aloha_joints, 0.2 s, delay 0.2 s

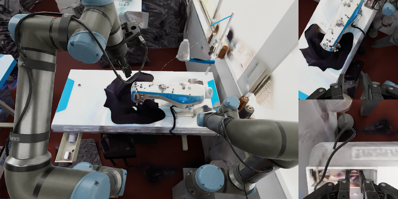R joints -94 -98 -139 -32 89 -184, 368 -461 -1, 0 0 -100, 0 100 0, 20. L joints -97 -78 -66 -120 83 53, 338 91 560, 8 -15 -99, -87 -49 0, 41. Camera -128 -1 1083, 54 -1 -84, 1 -100 2
[-1.688, -1.368, -1.155, -2.090, 1.456, 0.924, 0.46, -1.635, -1.709, -2.424, -0.553, 1.557, -3.208, 0.23]

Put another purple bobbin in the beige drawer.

[-1.688, -1.368, -1.155, -2.090, 1.456, 0.924, 0.47, -1.634, -1.602, -2.388, -0.695, 1.557, -3.208, 0.00]
